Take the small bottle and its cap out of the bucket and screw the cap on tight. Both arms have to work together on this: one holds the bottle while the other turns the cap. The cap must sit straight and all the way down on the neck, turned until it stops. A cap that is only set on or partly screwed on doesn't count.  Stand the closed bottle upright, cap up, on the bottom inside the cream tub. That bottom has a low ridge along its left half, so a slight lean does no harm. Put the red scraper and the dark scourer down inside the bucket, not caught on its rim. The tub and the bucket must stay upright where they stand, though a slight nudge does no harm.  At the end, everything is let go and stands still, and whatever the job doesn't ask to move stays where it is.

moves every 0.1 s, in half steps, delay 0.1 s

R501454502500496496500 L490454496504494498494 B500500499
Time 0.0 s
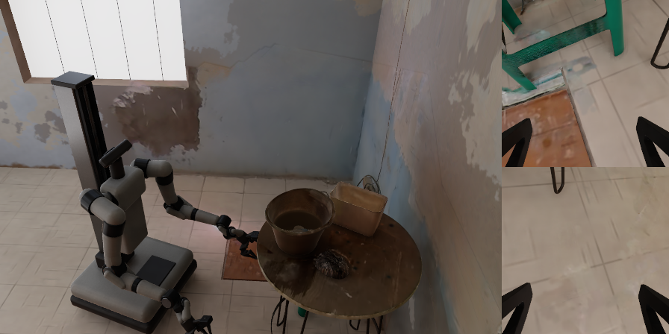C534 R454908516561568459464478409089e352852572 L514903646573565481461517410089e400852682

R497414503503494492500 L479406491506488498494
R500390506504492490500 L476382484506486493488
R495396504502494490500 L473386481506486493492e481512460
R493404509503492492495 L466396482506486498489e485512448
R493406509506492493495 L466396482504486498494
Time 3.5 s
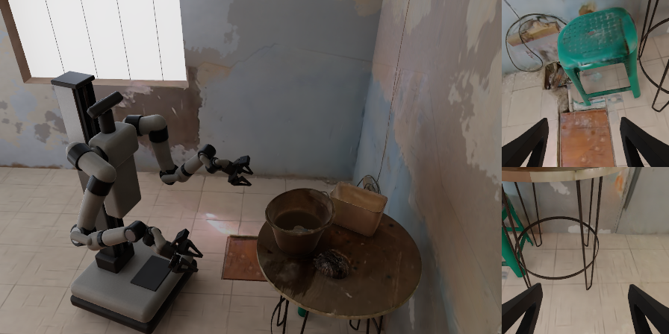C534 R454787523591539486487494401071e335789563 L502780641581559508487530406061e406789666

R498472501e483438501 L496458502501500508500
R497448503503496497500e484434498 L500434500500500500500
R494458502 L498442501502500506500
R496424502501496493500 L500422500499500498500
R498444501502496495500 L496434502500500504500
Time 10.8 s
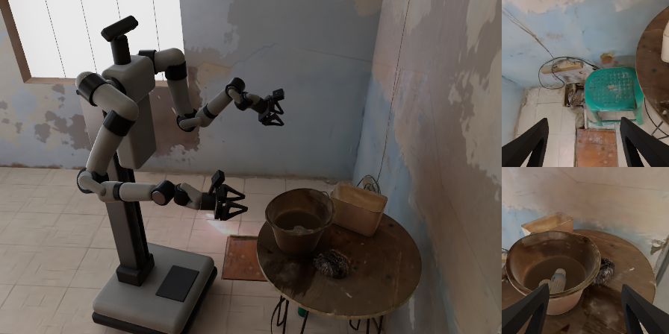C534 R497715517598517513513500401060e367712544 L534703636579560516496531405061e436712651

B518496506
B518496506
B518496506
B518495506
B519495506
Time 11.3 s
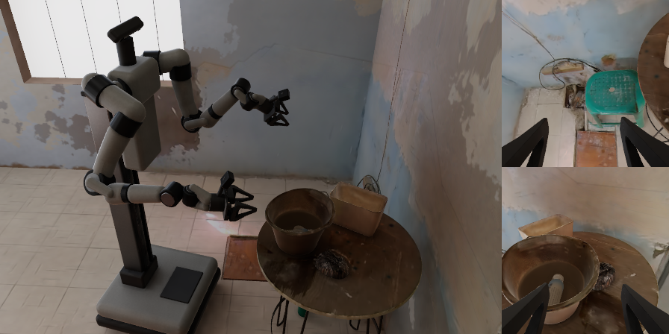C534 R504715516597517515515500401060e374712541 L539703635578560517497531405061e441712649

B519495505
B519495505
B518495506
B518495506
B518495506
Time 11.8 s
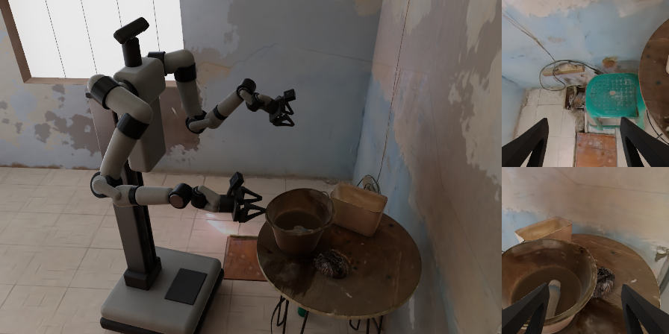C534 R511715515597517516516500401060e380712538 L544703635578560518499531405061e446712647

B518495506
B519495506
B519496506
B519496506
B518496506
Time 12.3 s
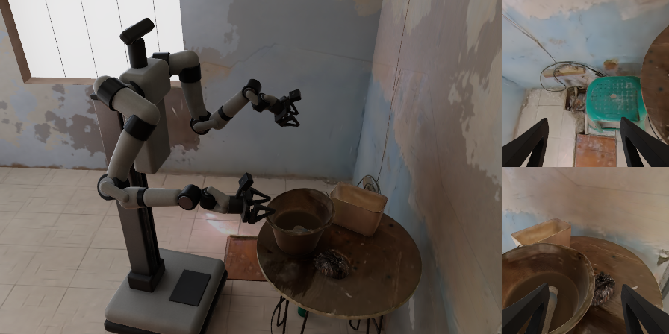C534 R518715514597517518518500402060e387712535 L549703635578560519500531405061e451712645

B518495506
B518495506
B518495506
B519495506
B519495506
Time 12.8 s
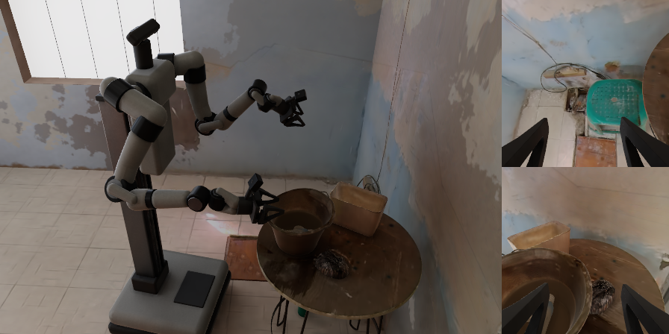C534 R525715513597517519519500402060e394712533 L554703634578560521502531405061e456712643

B519495505
B518495506
B518495506
B518495506
B518495506
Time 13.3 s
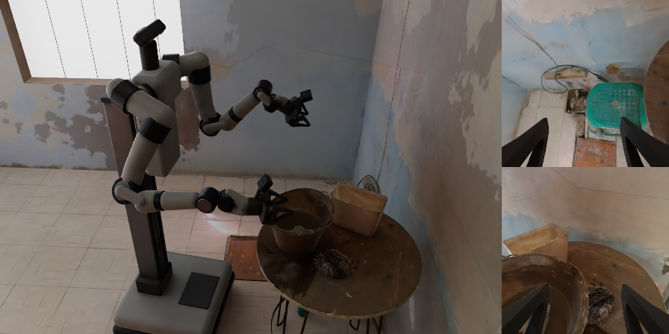C534 R532715512596517521521500402060e401712530 L560703634577560522503531405061e461712642

B518495506
B518496506
B519496506
B519496506
B519495505
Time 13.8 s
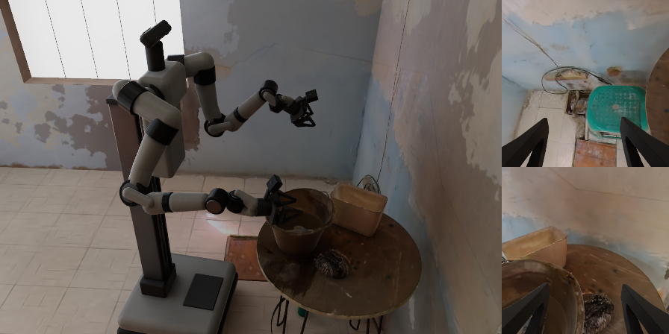C534 R539715512596517522523500403060e408712527 L565703634577560523505531405061e466712640

B519495506
B518496506
B518496506
B518496506
B518496506
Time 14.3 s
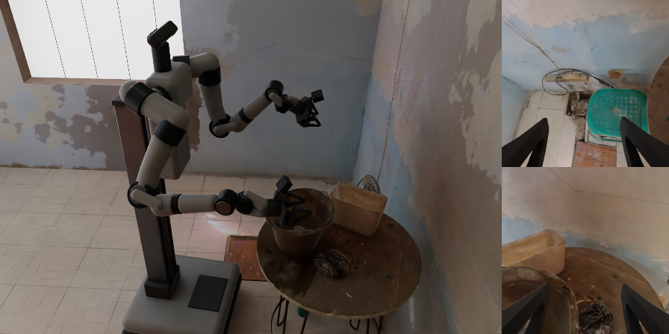C534 R546715512596517524524500403060e414712525 L570703634577560524506531405061e471712639

B519496506
B519496506
B519496506
B519496505
B518496505
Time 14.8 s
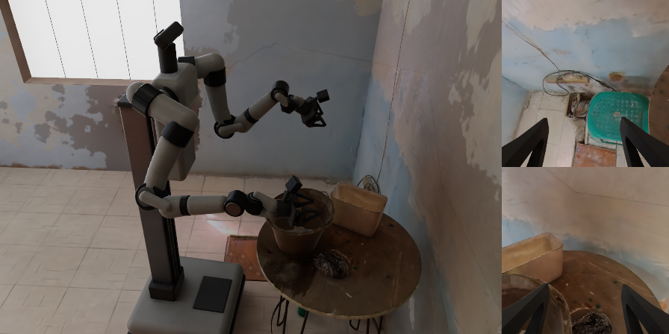C534 R553715511595517525526500403060e421712522 L575703634576560525508531405061e476712637

B518496506
B518496506
B519496506
B519496506
B519496506
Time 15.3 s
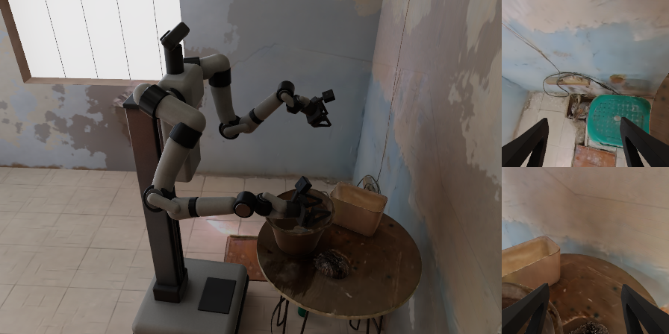C534 R560715511595517527527500404060e428712520 L580703634576560527509531405061e481712635

B519497506
B518497506
B518497506
B519497506
B519497506
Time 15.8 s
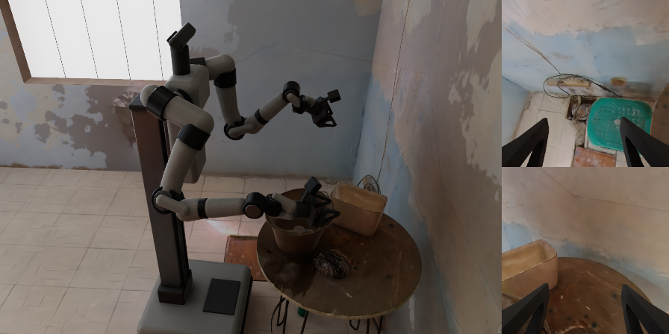C534 R567715511594517528529500404060e435712518 L585703634575560528511531405061e486712634

B519497505
B519497505
B519497506
B519497506
B519497506
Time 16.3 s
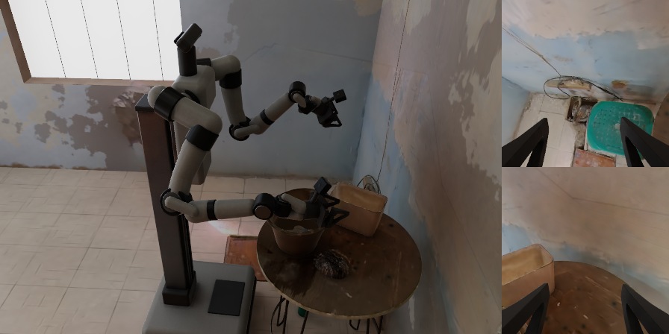C534 R574715511594517530530500405060e441712516 L590703634575560529512531406061e491712633

B519497506
B519497506
B519497506
B518497506
B518498506
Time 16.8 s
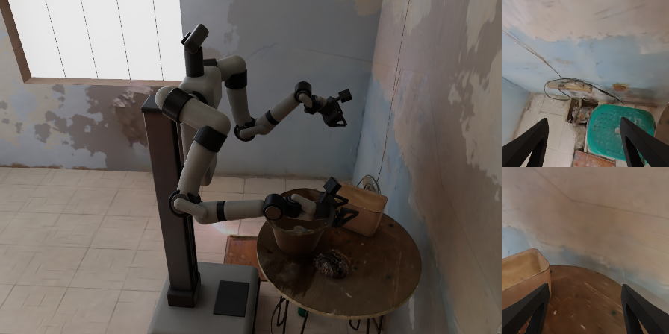C534 R581715511594517531531500405060e448712514 L595703635574560530513531406061e496712632

B518498506
B519498506
B519497506
B514498504
B509499502
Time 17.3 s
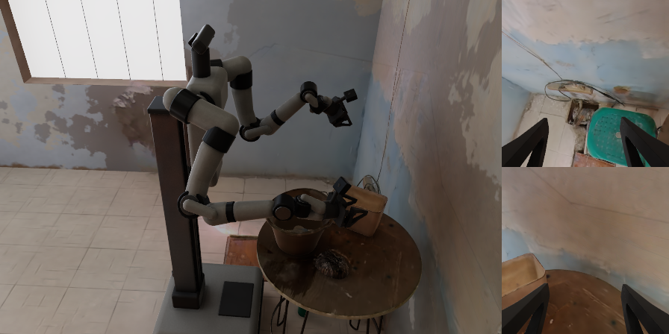C534 R588715511593517533533500406060e455712512 L601703635574560531515531406061e501712631

hold
hold
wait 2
R496498498496500496500 L508516475502512502500
R494496497491500491500 L513534452506524503500
R494500499491500491500 L513536452506526503500
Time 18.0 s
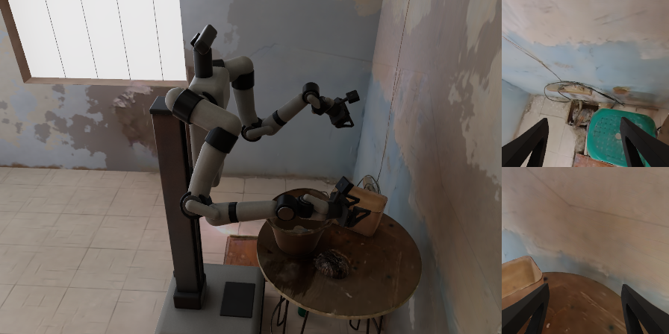C534 R589714511593515532533497406060e456712512 L602705633575560529511532406061e502712631

R492504499491498491500 L509532453506526503500
R492502499491498489500 L508532443508530503500e492498523
R492504499493498493500 L505524453506524503500e493498511
R492506499491498493500 L498512458506524501500
R492502499489498489500 L490512441506532503500
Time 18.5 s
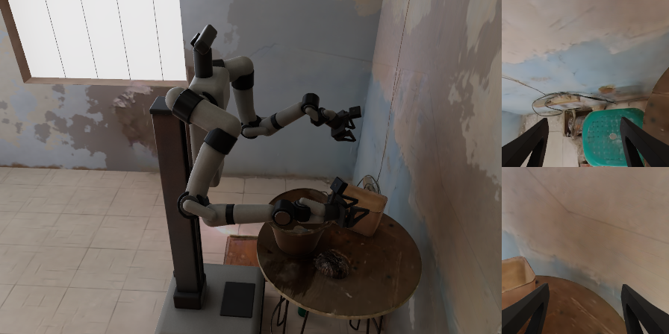C534 R588714510594508532533487406060e454713513 L604714620578561515488537408061e501712638

R494504499493498493500 L491506453506524501500
R492506499493498495500 L494498456506524499500
R492500499489498489500 L488502439508532501500
R492504499493500493500 L489502451506524503500
R492506499493500493500 L492498457506522501500
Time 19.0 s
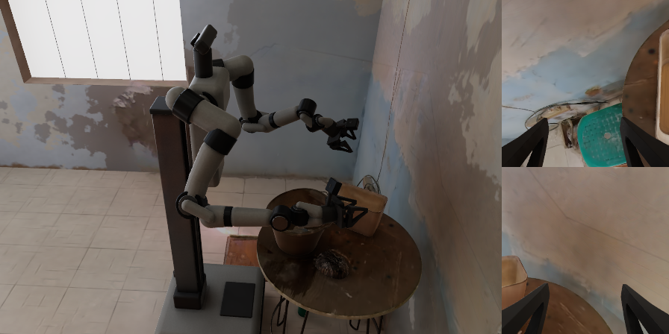C534 R586713509595502532532477408060e453713513 L600718606577564500465542416061e501709645

R492502501489498489500 L488500441506530501500
R494504499493498493500 L487502449504526502500
R494504499493498493500 L490504457506524501500
R492500499491498489500 L488506441508530503500
R494502499493500493500 L489502451504524504500
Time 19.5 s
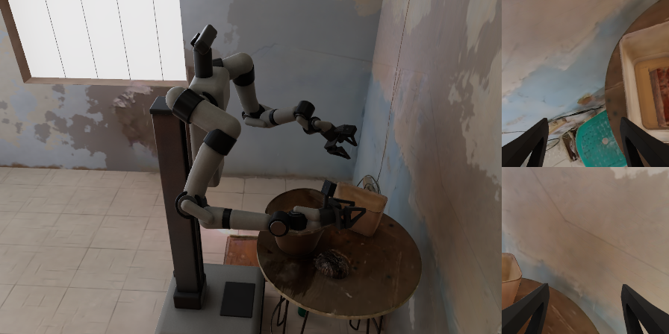C534 R585713509594496534530467411060e453713514 L597719593574566486447545428061e505704650

R494502501493500493500 L492498459506522501500
R492500499491498489500 L486504443508530503500
R494504499493500493500 L487504451504526504500
R496502496493500493500 L494498456504524502500
R494496499491498487500 L486506443508530501500
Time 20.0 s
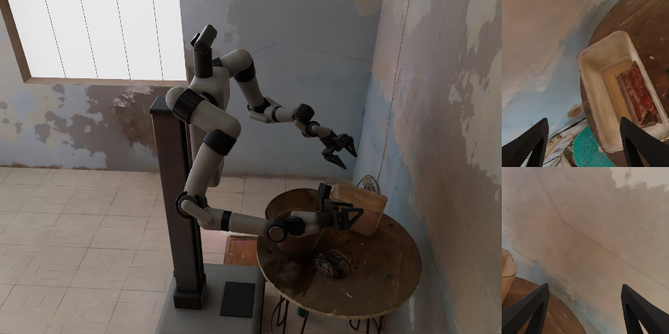C534 R583713509593491535528459414060e453714515 L593720580567569474431546444061e510697652

R496502496493500491500 L487504451506524501500
R498496498491500491500 L492500457506524501500
R496490498489500487500 L488504441506530503500
R498494496493500491500 L487500451504524502500
R496496496493500491500 L492498457506522501500
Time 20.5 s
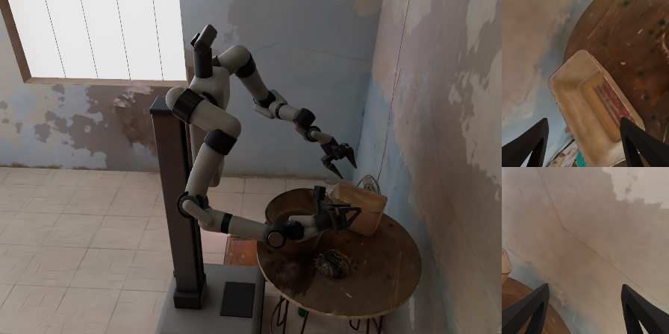C534 R581714508592486537525449418060e454714515 L589724568558573463419546464061e516690652

R496494496491500487500 L484502435506532503500
R498496496493500491500 L487498447504524502500
R498496496493500491500 L485494453506524501500
R494492497490498485500 L471506445509532507500
R498494496493500491500 L478500458507522505500
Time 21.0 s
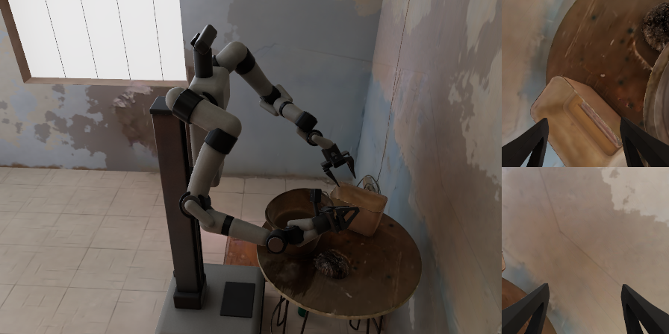C534 R579713507589479540520440423060e456714515 L583727554542579455410542489061e522683649

R498494498493500491500 L473494468507518507500
R496492496491500487500 L451506467513524515500
R497494494493500491500 L459506474509520509500
R498496496493500493500 L458498486509514509500
R496492496491500489500 L437506496512514519500
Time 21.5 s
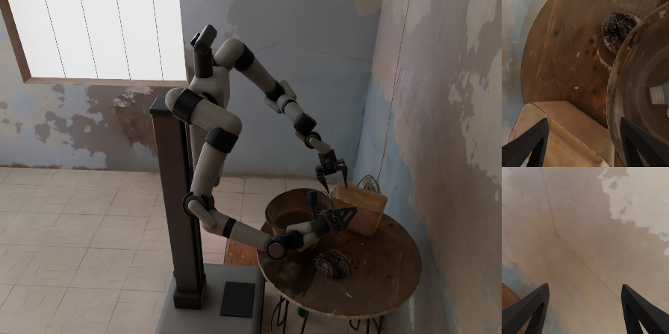C534 R578713507588476542517434426060e459714515 L575728548530584456407536505061e525677645

R497492494493500489500 L438508498514512519500
R497492494495500490500 L442500504512510517500
R497492494493500489500 L433502511514508519500
R496492496491500489500 L427502513514508519500
R495492492491502489500 L429512517516506519500
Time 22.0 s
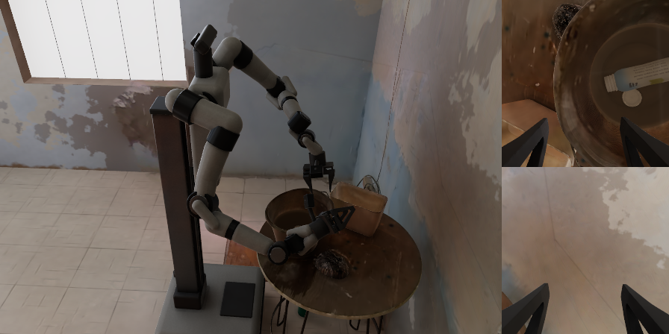C534 R577713507585471545512428431060e462714515 L560731550512593465403519516061e527673644

R495490492493500487500 L429516517516504519500
R497494492493500489500 L429518515516504521500
R497492494493500489500 L450534505515500513500e505498473
R495488494493500489500 L474554503517494504500
R497490494493502491500 L484564504516492502500
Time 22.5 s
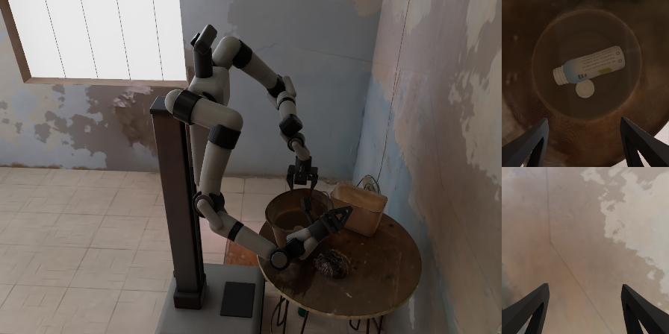C534 R575713506581467548505422437060e467713515 L544740554498598480402501518061e527672640

R497492494495502492500 L486542501510494503500
R498494496497500492500 L490534497508496501500
R497494494495500494500 L500532498508496497500
R499492494495500494500 L496536498506496499500
R499490494497500494500 L494530499506496499500
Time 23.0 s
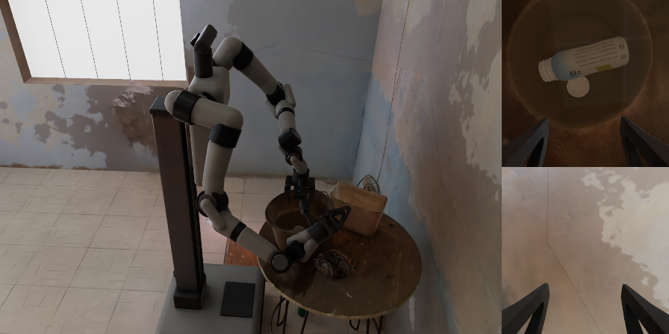C534 R574713506579465550501419441060e469713516 L543750554497599488401499514061e527677634

R500492496497502494500 L498522498506496497500
R500492496 L496516498e501498486
R500494496e501492490 L498516498e503494490
R500494498500500496500e501490486 L498514500504500502500
R500498498 L504510496
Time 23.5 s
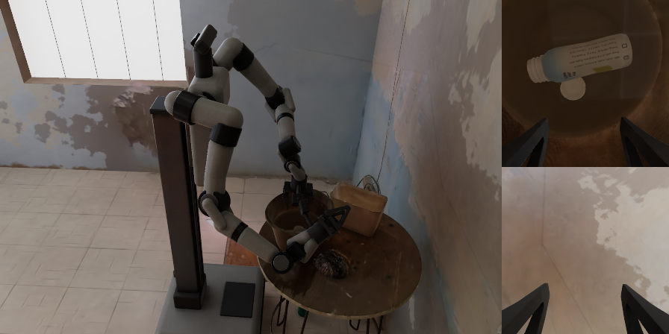C534 R574712505579463549498419442060e471713516 L542756555498600491401499511061e526678632

R502496498 L499510494502500498500
R498496500 L498508498
L496504498
hold
hold
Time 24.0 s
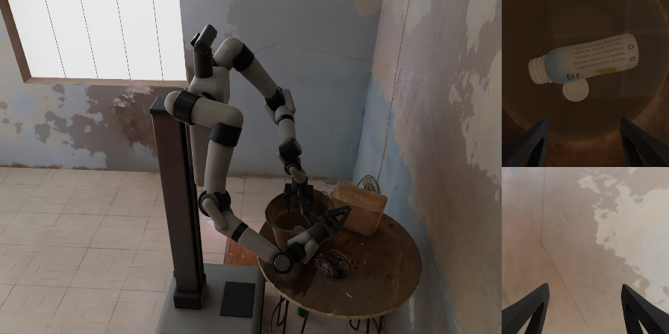C534 R574712505579463549498419442060e471712515 L543757555499600492401500510061e526679630

hold
hold
hold
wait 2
L506528503509496493500
L513556507519494488500
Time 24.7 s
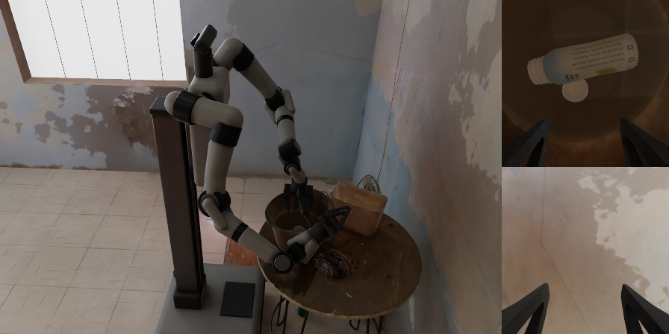C534 R574712505579463549498419442060e471712515 L543758555500600493401501510061e526680629

L501552506515496492500
L502548502513496491495
L513558507517494488495
L500546504512496495500
Re497490486 L498540500506498499500
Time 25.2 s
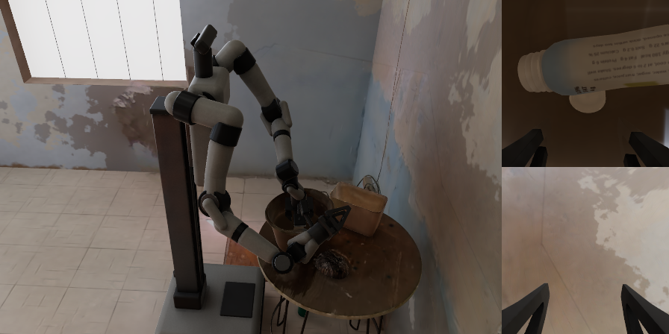C534 R574712505579463549498419442060e471712514 L546773557510599509401509506056e522685619

Re496490484 L506546501506500497500
L504548504
L498540504502500502500e492500475
L502522500e498494480
L502508496
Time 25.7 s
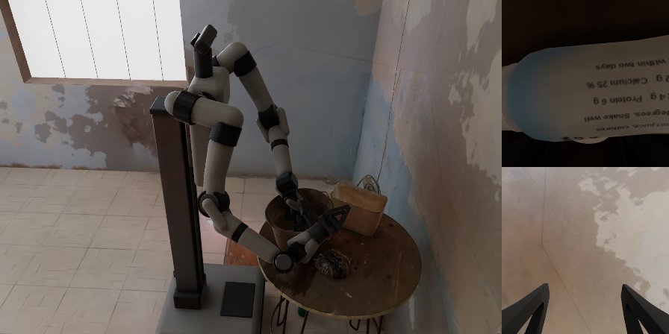C534 R574712505578462550498419442060e470711513 L547784559511599513401510506056e519688613

L502502498500500500492
L502502502500500500492
L502500502500500500485
L502500502500500500485
L500500500500500500485
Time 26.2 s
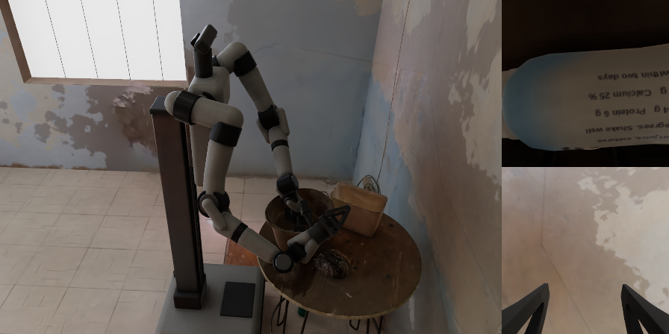C534 R574712505578462549498419442060e470711513 L547785558511599513401510506042e519688611

L500500500500500500485
L500500500500500500492
L500500500500500500492
R489490511495500494500 L498484504500500500492
R478482520493502491500 L499468506
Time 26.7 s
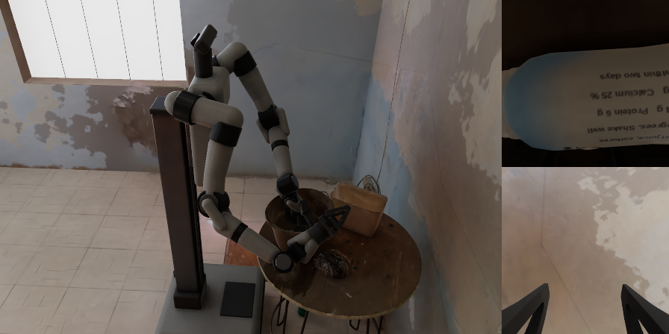C534 R574712506578463550497418443060e470711513 L547785558511599513401510506040e519687612

R475480516497502490500e467510509 L502440504496502500490
R479488514499502494500e472506503 L509424505492502501490
R481490514495500494500 L511418509490502501490
R487490509 L511446511
R485486508499502494500 L511444507490504503490
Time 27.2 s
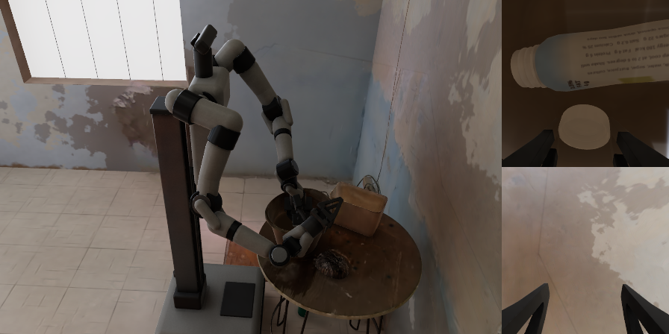C534 R569708510576460551492416446060e463714516 L546770557511599505401510509040e524681622

R479482514497502492500 L502432498481508508490
R481486514497502492500 L510426497479510508490e525440552
R481486512497502494500 L512428499481510508490e523436550
R479482516497502492500 L514422499478512506490
R481484512497502492500 L508428497480510506490
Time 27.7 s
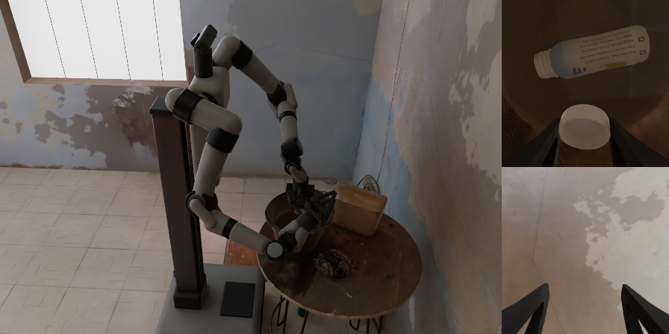C534 R564705514573457552487415448060e460716519 L545756556502599489401503516040e528672632

R481486514497502494500 L510428499481510508490
R479484514497502492500 L505424491479512510490
R481484514497502492500 L511424491481512508490
R481486514497502492500 L511426487483514508490
R479482514497502492500 L508426483483516508490
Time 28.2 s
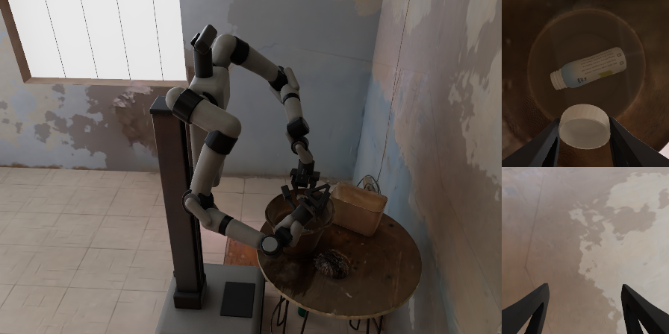C534 R560701518572454552481415451060e456718524 L546740553491595471404499527040e529662643

R479484514497502492500 L510422481481516508490
R477484514497502492500 L510422479481516508490
R477484516497500492500 L512422479483516508490
R477484516497500492500 L510420475483516508490
R479484514497502492500 L510420475483516508490
